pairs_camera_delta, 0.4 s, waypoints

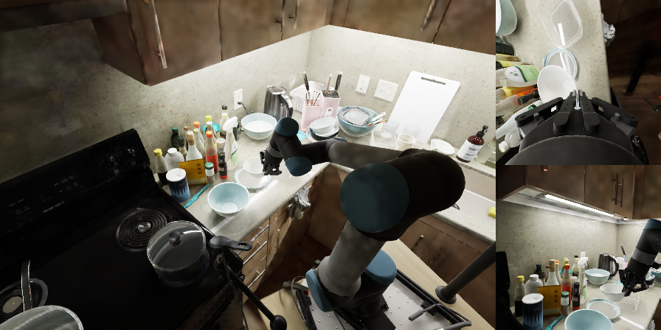R 78 27 1100, -19 54 82, 54 75 -37, 6. Camera 920, 0 -76 -65

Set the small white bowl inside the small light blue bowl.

position x=-133 y=+70 z=-53 rotation rx=-0.5 ry=-4.3 rz=-4.1 grip=-6
